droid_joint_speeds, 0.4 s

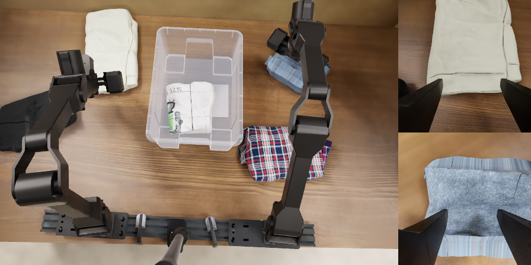R joints -4 139 126 -57 14 29, 547 -321 94, 31 -26 -91, -58 -81 3, 56. L joints 9 97 59 -14 3 0, 424 307 106, 61 5 -79, 13 -99 4, 64. Camera -13 -19 930, 32 0 -95, 5 -100 1

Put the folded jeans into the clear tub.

[0.01, 0.00, -0.01, 0.04, 0.01, 0.00, 0.35, 0.00, 0.00, 0.00, 0.00, 0.00, 0.00, 0.26]
